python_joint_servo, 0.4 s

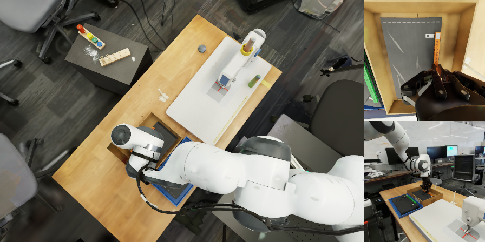R joints 30 58 -7 -79 7 138 111, 665 299 35, 3 0 -100, 100 -1 3, 13. Camera 454 226 1007, 12 -14 -98, -76 -65 0
arm.servo_j([0.527, 1.020, -0.129, -1.382, 0.129, 2.415, 1.939])
arm.gripper.move(0.013)

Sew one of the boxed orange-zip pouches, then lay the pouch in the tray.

arm.servo_j([0.527, 1.027, -0.129, -1.383, 0.129, 2.420, 1.938])
arm.gripper.move(0.014)
